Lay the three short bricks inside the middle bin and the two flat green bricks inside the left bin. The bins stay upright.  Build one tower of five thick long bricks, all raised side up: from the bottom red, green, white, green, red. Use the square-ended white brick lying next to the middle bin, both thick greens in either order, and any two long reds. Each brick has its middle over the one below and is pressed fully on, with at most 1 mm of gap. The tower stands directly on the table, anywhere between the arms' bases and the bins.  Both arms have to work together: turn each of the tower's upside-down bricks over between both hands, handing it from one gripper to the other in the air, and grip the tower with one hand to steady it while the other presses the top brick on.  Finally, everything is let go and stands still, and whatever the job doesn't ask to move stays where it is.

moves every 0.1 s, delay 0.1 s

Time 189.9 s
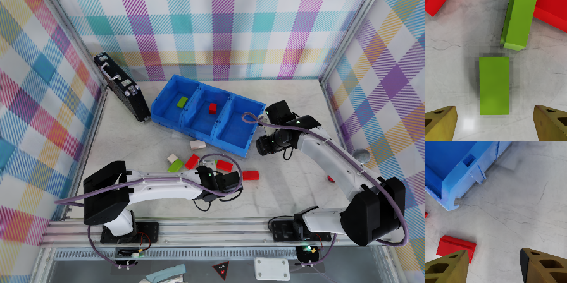C560 R546678348490595530594499534044 L492698318497593538600499508063

hold
hold
hold
L498508503499500501500
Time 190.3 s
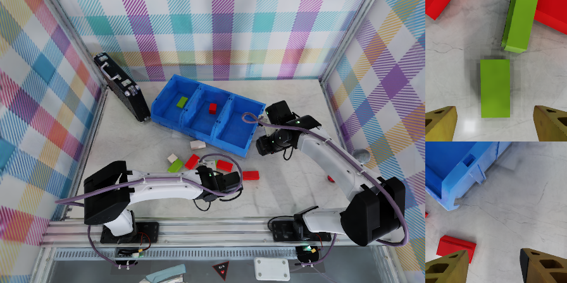C560 R546678348490595530594499534044 L492698318497592538600500508063

L496514507
L496515508499499501500
L499515507
L503512506
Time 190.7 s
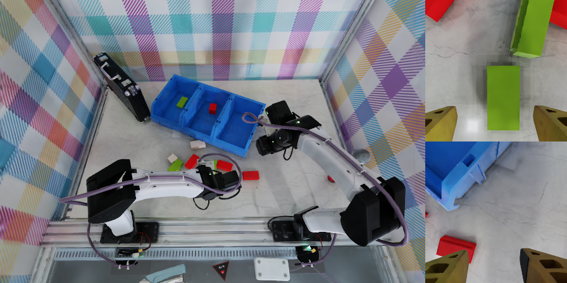C560 R546678348490595530594499534044 L490702320494592538600503509063

L503512505
L502510504
L504509503
L505509502
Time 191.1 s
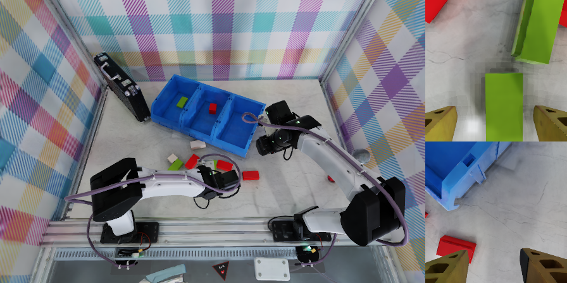C560 R546678348490595530594499534044 L490705322494592538600503508063

L505510501
L504510501500500497500
L504506501
L503503501
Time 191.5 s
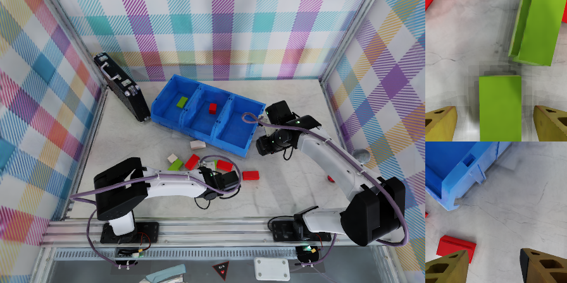C560 R546678348490595530594499534044 L490708322495592538600502508063

L504501501499499498494
L502501500499499499494
L502501500
L502500500
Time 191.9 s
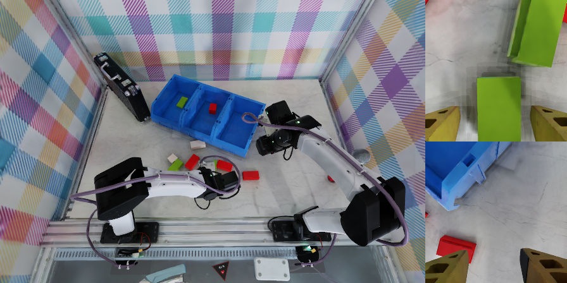C560 R546678348490595530594499534044 L490708322495592538600502508058

L502500500
L503499500
L503499499499500498494
L503499499499500498494
L503499499
L502499499
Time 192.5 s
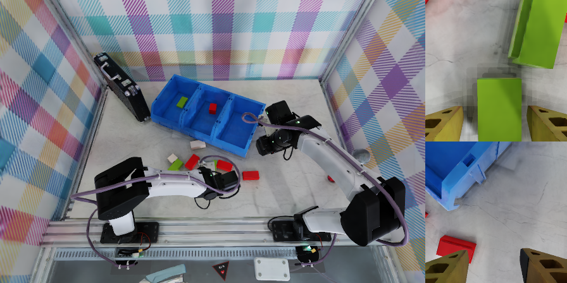C560 R546678348490595530594499534044 L490709322496592538600501508053

L502499500
hold
L501499500500500499492
L501499500500500500492
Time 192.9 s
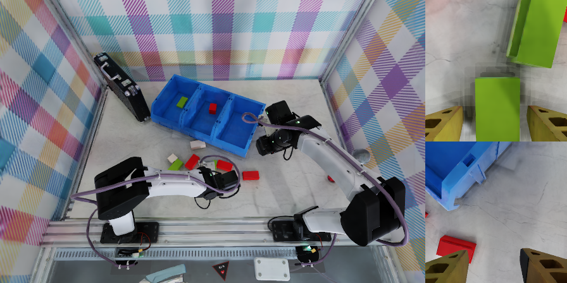C560 R546678348490595530594499534044 L491709322496593537600500509049

L501499500500500500495
hold
hold
hold
L500499500501500500479
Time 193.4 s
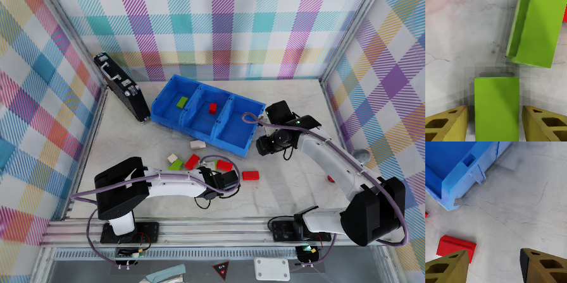C560 R546678348490595530594499534044 L491709322496593537600500509045

L500499500501500500479
L500499500500500500489
L500500500500500500494
L500500500500500500494
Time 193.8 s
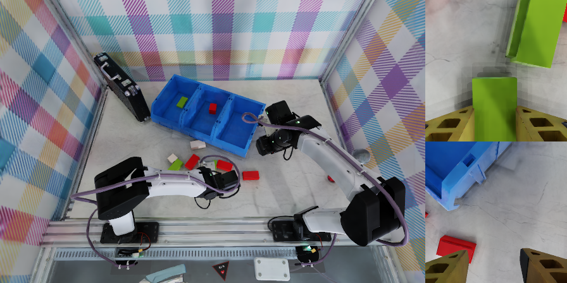C560 R546678348490595530594499534044 L491709322496593537600500509031

L500500500500500500494
L500500500500500500504
hold
L497480498499503502500
L493460496497505505500
L496446510495509505500
L499440523493513505500
L497455533492513505500
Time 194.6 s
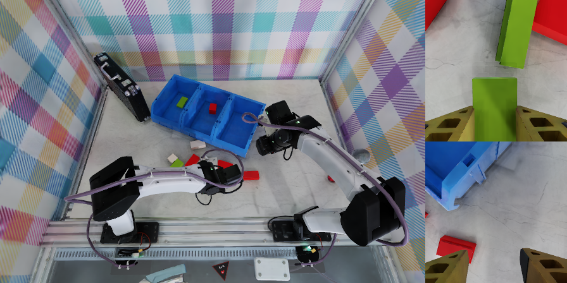C560 R546678348490595530594499534044 L494695326498593536600500504031

L494471533491513506500
L493486524491512506500
L493491523492512506500
L493492525492511505500
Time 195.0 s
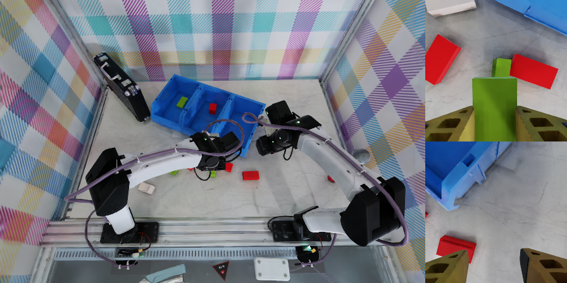C560 R546678348490595530594499534044 L494685339501595533600500497031

L494492522494509504500
L494490525494509503500
L493490526494510503500
L494494520494508503500
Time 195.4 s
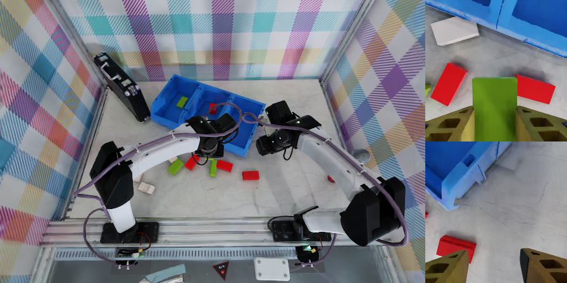C560 R546678348490595530594499534044 L493679349502595530600501491031

L492493522495508502500
L491492523494509502500
L494495518495508502500
L492494522496507501500
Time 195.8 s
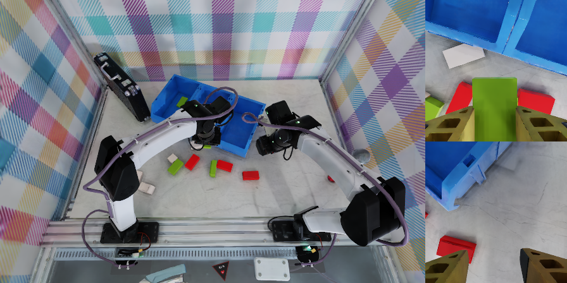C560 R546678348490595530594499534044 L491674359504596529599500487031

L491494522496508501500
L490493528497509500500
L487493533498509499500
L484497531498509500500
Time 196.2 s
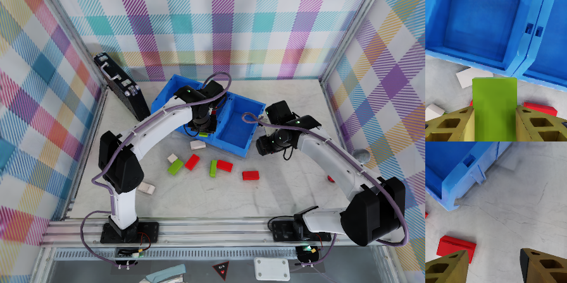C560 R546678348490595530594499534044 L487670369506595530598499483031

L484499529498510500500
L484502528498511499500
L483503528499511499500
L482504527499511499500
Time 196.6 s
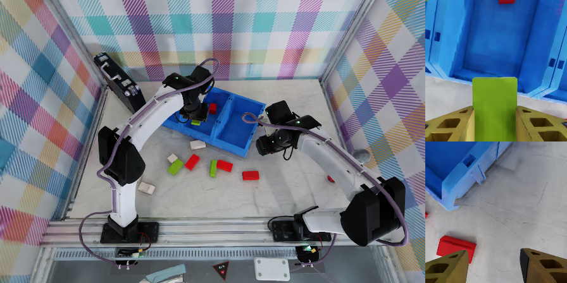C560 R546678348490595530594499534044 L480668379508595530597499477031

L482504527499511499500
L482504527499511499500
L482504527499510499500
L482505527498510499500
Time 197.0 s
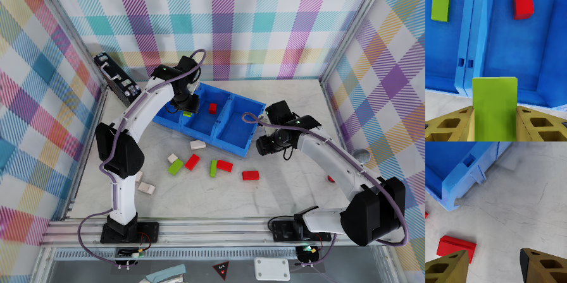C560 R546678348490595530594499534044 L473667388509595531596500472031

L482505527498511499500
L482506528500511498500
L482506528501511498500
L482508531504510497500
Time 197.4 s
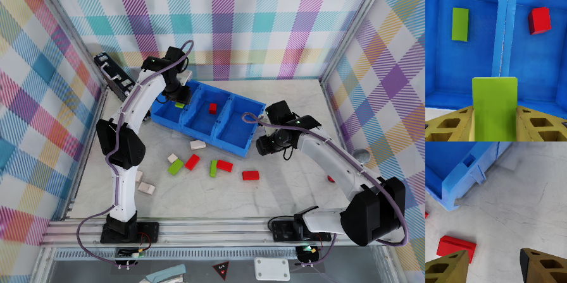C560 R546678348490595530594499534044 L464666399512594532594500466031

L484508536507509497500
L492509527505507497500
L494515526506507497500
L494523523506506497500
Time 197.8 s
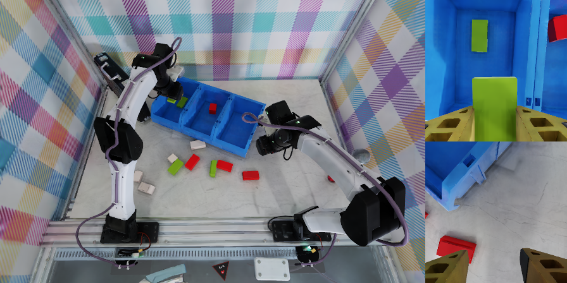C560 R546678348490595530594499534044 L458668405513593534593501462031

L491532522505506497500
L488534520505504497500
L492531519505503497500
L496533516504503497500
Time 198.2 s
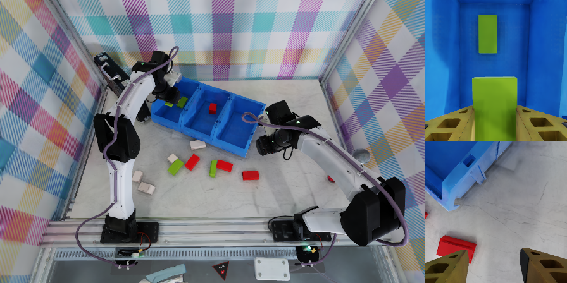C560 R546678348490595530594499534044 L452681409513593533592501461031

L501527512504503497500
L502533509502503497500
L502536507501503497500
L502530507501503497500
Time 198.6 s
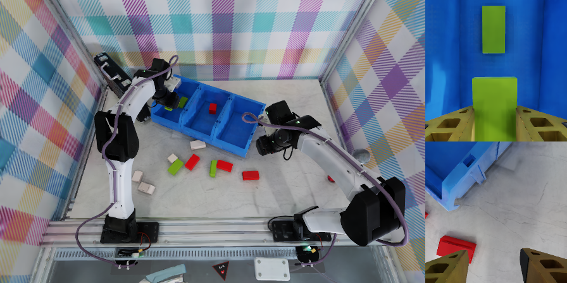C560 R546678348490595530594499534044 L451689410513593533592502460031

L503530507500502497500
L505530507500502497500
L505532505500502497500
L505531503499502497500
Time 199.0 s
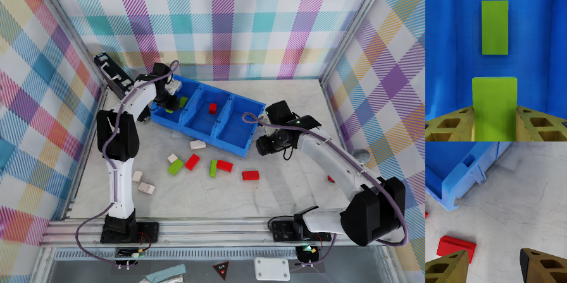C560 R546678348490595530594499534044 L451694411513593534591502460031

L505528504499502497500
L506524505500502497500
L506523504500502497500
L505524503500502497500
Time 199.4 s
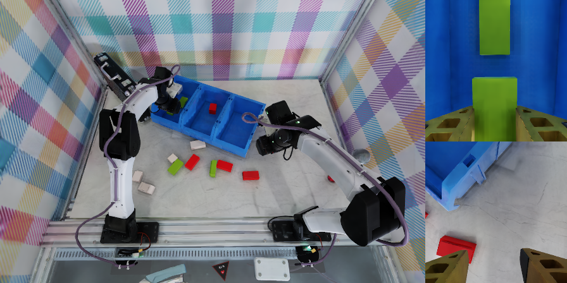C560 R546678348490595530594499534044 L451698411513593534591502460031

L505524503500502497500
L505524503500502497500
L505521502500502497500
L505518502499502497500
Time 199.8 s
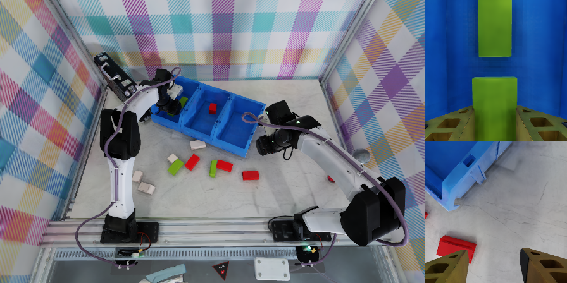C560 R546678348490595530594499534044 L451700412513593534591502460031

L505515501499502497500
L505515501499502497500
L505513501500502497500
L505513501500502497500
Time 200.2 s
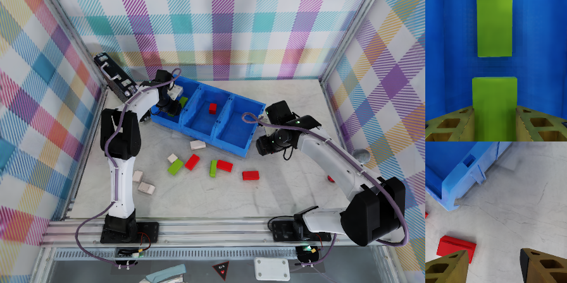C560 R546678348490595530594499534044 L451702412514593534591501459031

L504512500
L502509500
L501504500
hold
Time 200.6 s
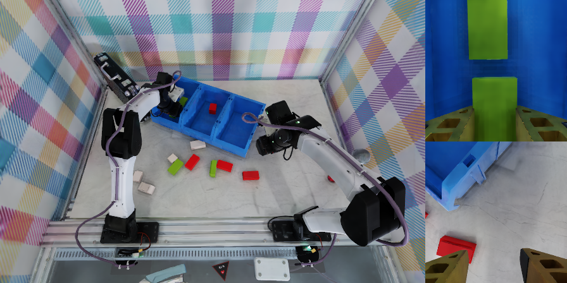C560 R546678348490595530594499534044 L453705412516593533591499458031

hold
hold
hold
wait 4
L499499499500500500514
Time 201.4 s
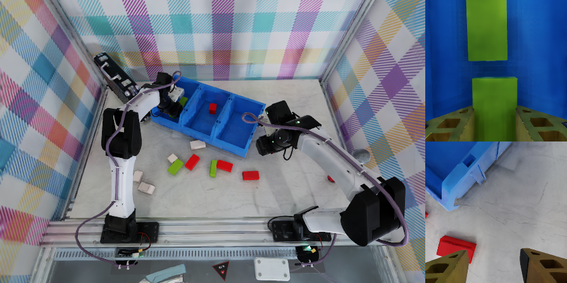C560 R546678348490595530594499534044 L452705412517593534591499458031

L499499499499500500514
L499499497498500501510
L499499494497500501500
L498484492
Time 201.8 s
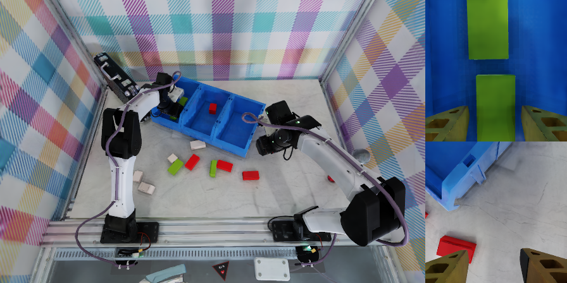C560 R546678348490595530594499534044 L452705412516593533591499458044

L497469490
L496455491
L496440493501499500500
R500500500500499500500 L495429493502498500500
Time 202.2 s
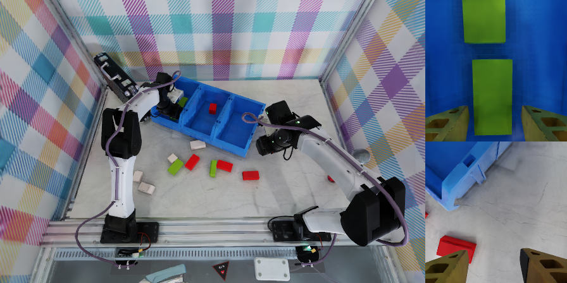C560 R546678348490595530594499534044 L451703409515595527591498458044

R500500500500498500500 L495424491503497500500
R498504496498493499500 L498424489504493500500
R496507493497489497500 L501428485505490500500
R494510490495485496500 L503431484506487501500
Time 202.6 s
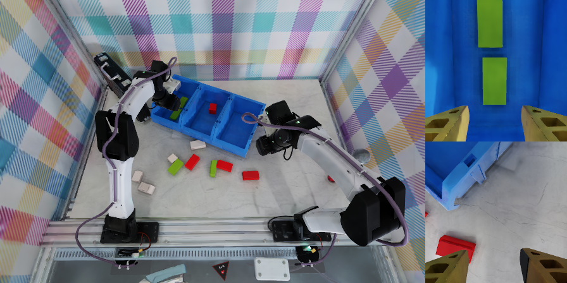C560 R546678348490595530593498537044 L451686408516594530592497461044

R494510490495487497500 L502445488505489501500
R494514488493483496500 L504453482506484501505
R495517484492479494500 L503461474506479500505
R493519482490475492506 L501468467506474500506
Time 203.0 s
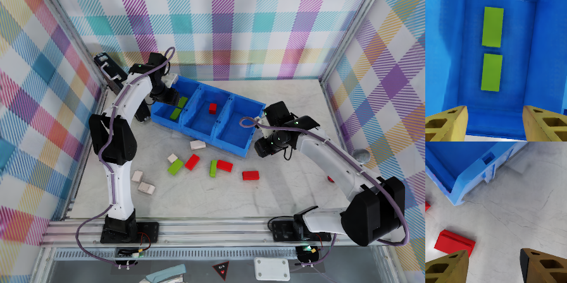C560 R544679347488595529586495550044 L451677403511594533596498473048

R493521480489473492506 L502471470509472499500
R494520479489472491506 L502480474511471499500
R494517479490472492500 L501488475510471499500
R494516479490472492500 L501493474509471499500
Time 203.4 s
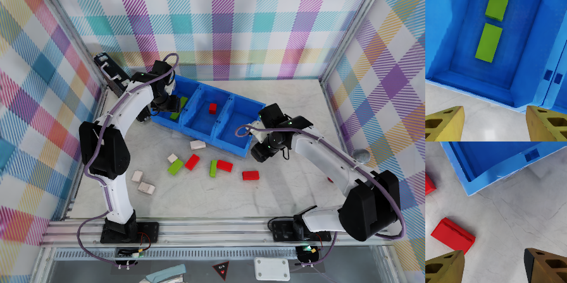C560 R541682345488596524571492570052 L453676390503594535600499495051

R494516479489472491500 L500493474509471499500
R494515480489473491505 L499493472509471499506
R494513481490473491505 L499493471509471499506
R495510483491473491505 L499494471509472500505
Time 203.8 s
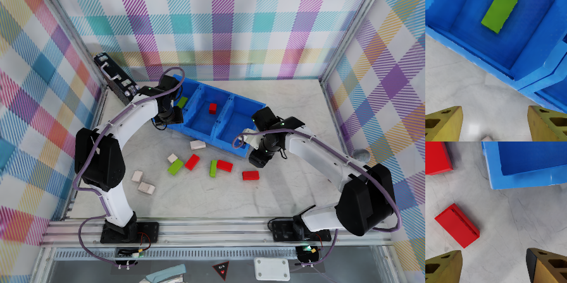C560 R539685342490598517553491585055 L454681381495594534599499516055

R495509484492474491500 L498496471508472500500
R496509485492475491500 L497497469507471501500
R497510484492476490500 L495499466507471501500
R498511484491477490505 L496499465506473501500
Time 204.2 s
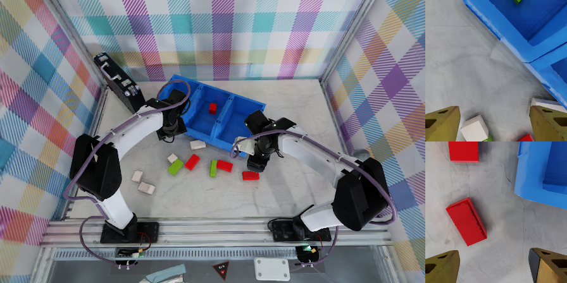C560 R536688339492599512530491595058 L455685370487594532593500538058

R498511484491477489505 L496499464505476502500
R501517483490478489505 L497499466505478502505
R503523481490478489500 L497501465504479503505
R507524485492484491500 L494503466503480504505
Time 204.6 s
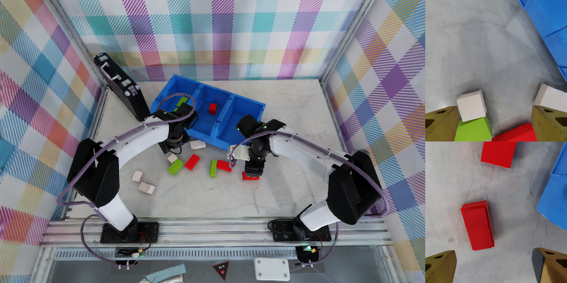C560 R532692336495600505505495600065 L457690358482594529582499557062

R509524488494490493500 L493502471503481504500
R509521492496495494500 L491500477503484503500
R506515496497497495500 L488500487503488504500
R505511497497498496500 L486500494503492504500
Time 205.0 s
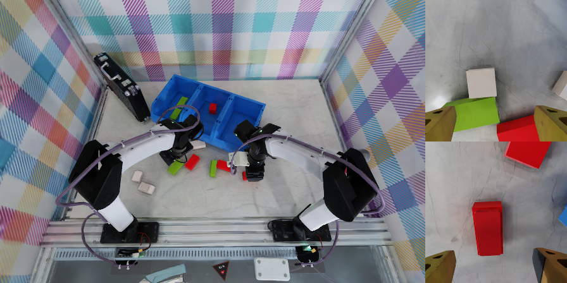C560 R533696334497600502498497600065 L457695351478594525573499568064

R505509497497498496500 L487499499504494504500
R506509496496498495500 L488500502504496504500
R507509495496498495500 L490500504504497504500
R507509494496499495500 L489500505504497504500
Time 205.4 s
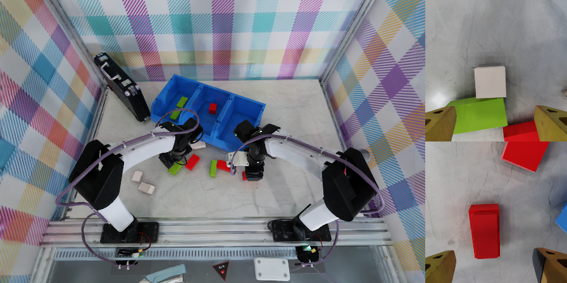C560 R532696335497600503497497600065 L456697350477594524572500569064

R507507495496499496500 L488502505503497505500
R505505495497499497500 L488502504503497505500
R504502496498500497500 L489501503502498505500
R504501496 L490501502502498506500
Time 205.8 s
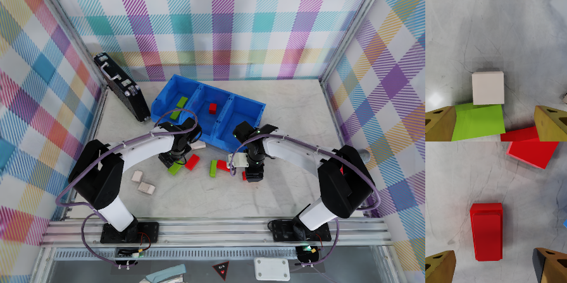C560 R533698334499600501496499600065 L456698351478594525571498571064

R503500496 L491500501502499506500
R503500496 L491500500501499506500
R502500496 L490499500501499506500
R502500497 L490499500501499506500
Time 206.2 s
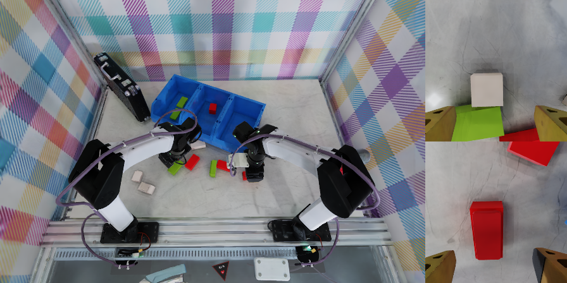C560 R534698334501600501496499600065 L456698352478594526571497571064

R501500498 L491499499501499506500
L493499499500499504500
L495500497499499503500
L496500496
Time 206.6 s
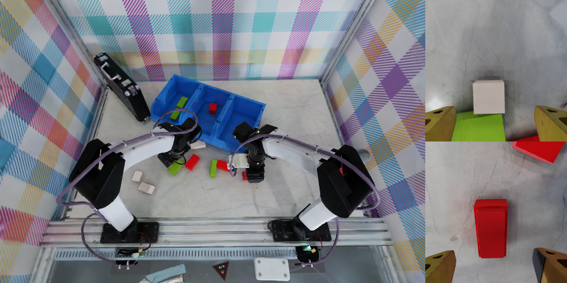C560 R534698333502600500496500600065 L454698352474593527570499571064

L498500497
L499500497
hold
hold
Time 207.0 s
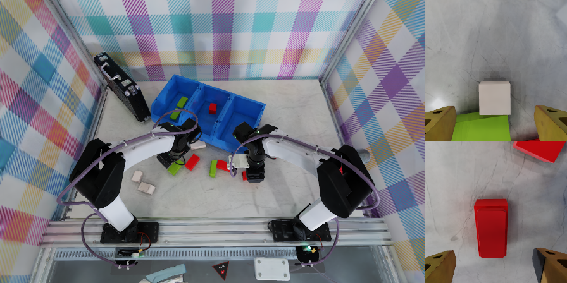C560 R534698333502600500496500600065 L453698352472593526570501572064

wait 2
R497508503501500502500
R495516507503500503500
R495523506503500503500
R493525508504500504500
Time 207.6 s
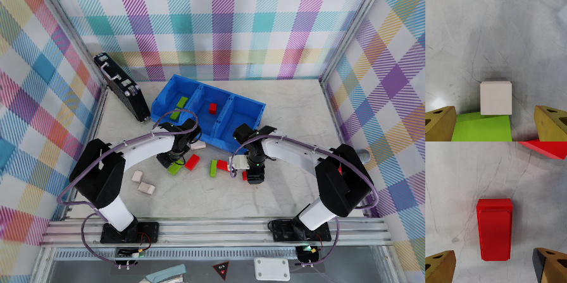C560 R535702332503600498496502600065 L453698351472593526570501572064

R493523509504500504500 L502499502501500499500
R493520508504500504500 L504499504502501498500
R494513507504500504500 L501506507
R495507506503500503500 L499513511502501498500
